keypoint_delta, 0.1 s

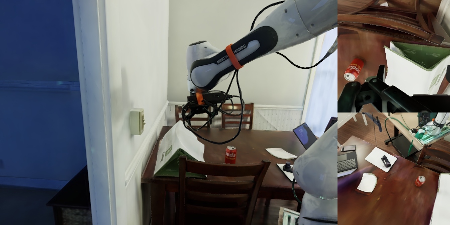R 143 242 780, 13 96 26, -99 15 -5, 88. Camera 611, 0 23 97, 100 -2 0

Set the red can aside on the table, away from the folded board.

R532513571513500469507497523
